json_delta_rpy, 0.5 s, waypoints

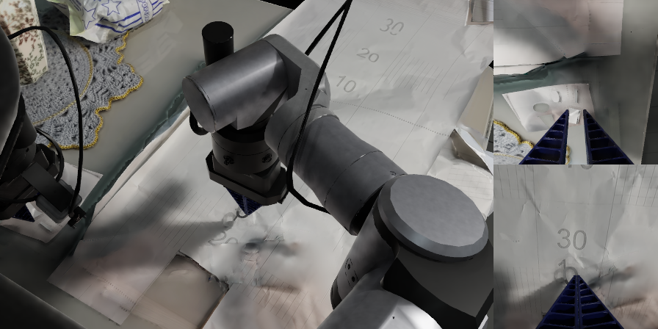R 405 -39 36, 8 1 -100, 0 -100 -1, 3. L 237 237 46, 0 1 -100, -100 8 1, 22. Camera 64 -226 711, 50 28 -82, 49 -87 0

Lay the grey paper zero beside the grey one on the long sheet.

{"right": {"position": {"x": 1.8, "y": -9.8, "z": -16.5}, "rotation": {"roll": 0.0, "pitch": 0.2, "yaw": -0.1}, "grip": 0.00}, "left": {"position": {"x": -0.2, "y": -0.1, "z": -0.2}}}
